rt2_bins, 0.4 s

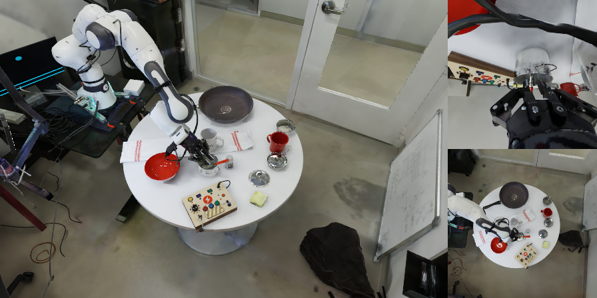R 728 -186 76, 72 -4 -69, 5 100 0, 28. Camera 1063 -893 1061, -23 61 -76, 94 35 0

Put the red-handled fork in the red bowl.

0 130 128 124 128 128 128 172
